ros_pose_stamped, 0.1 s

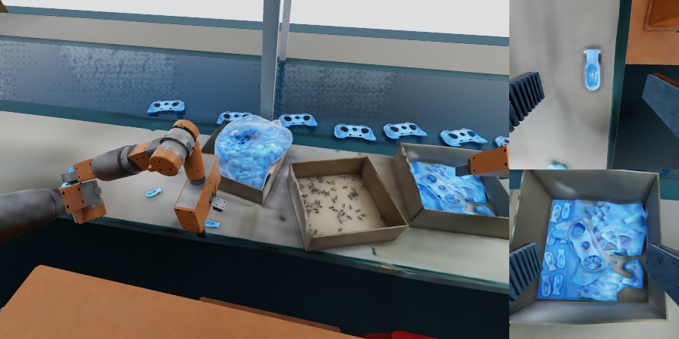R 550 -461 156, 54 1 -84, 7 -100 4, 88. L 359 198 42, 0 1 -100, -100 -1 0, 88. Base. Head 11 49. Camera 59 13 606, 65 13 -75, 20 -98 0
right_pose: {position: {x: 0.5498, y: -0.4611, z: 0.1563}, orientation: {x: 0.959, y: 0.040, z: 0.281, w: 0.007}}
right_gripper: {position: 0.0880}
left_pose: {position: {x: 0.3588, y: 0.1976, z: 0.0418}, orientation: {x: -0.711, y: 0.704, z: 0.002, w: 0.002}}
left_gripper: {position: 0.0877}
base: {forward: 0.0000, left: 0.0000, turn_left: 0.000}
head: {pan: 0.199, tilt: 0.847}

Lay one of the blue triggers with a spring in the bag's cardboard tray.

right_pose: {position: {x: 0.5499, y: -0.4613, z: 0.1564}, orientation: {x: 0.959, y: 0.040, z: 0.281, w: 0.007}}
right_gripper: {position: 0.0879}
left_pose: {position: {x: 0.3586, y: 0.1976, z: 0.0418}, orientation: {x: -0.711, y: 0.704, z: 0.003, w: 0.002}}
left_gripper: {position: 0.0865}
base: {forward: 0.0000, left: 0.0000, turn_left: -0.001}
head: {pan: 0.198, tilt: 0.845}
